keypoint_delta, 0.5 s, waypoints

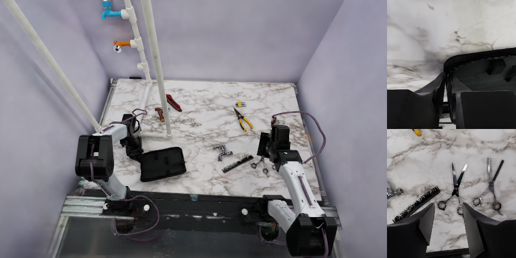R 317 873 422, 11 75 65, 98 1 -18, 48. L -274 984 428, 12 99 2, 97 -12 19, 11. Camera 999, -1 85 52, 100 1 0

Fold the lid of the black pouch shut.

R427490520501490508489490516 L550494445492501495513499502
